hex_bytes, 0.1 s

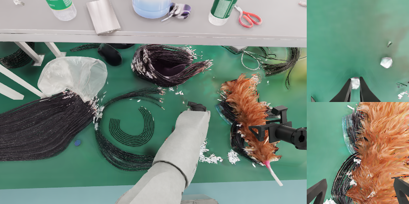R 505 590 158, -13 85 51, 97 0 24, 89. L 208 746 206, 0 100 6, 97 2 -23, 12. Base. Camera 758, 4 91 41, 100 -4 0

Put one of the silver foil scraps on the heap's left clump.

800800800800800800014800800800800800800F94800800800
